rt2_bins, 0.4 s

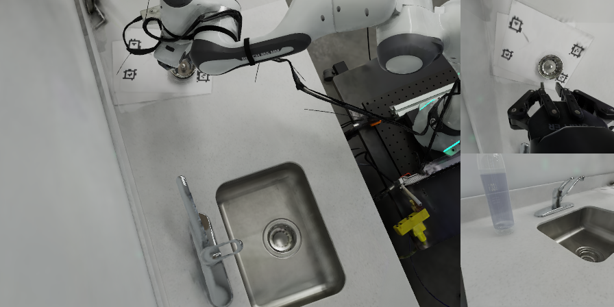R 668 -406 98, 7 -7 -100, -100 1 -7, 36. Camera 762 191 1193, -11 -27 -96, -93 38 0

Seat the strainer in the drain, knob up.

0 122 110 117 128 129 128 151
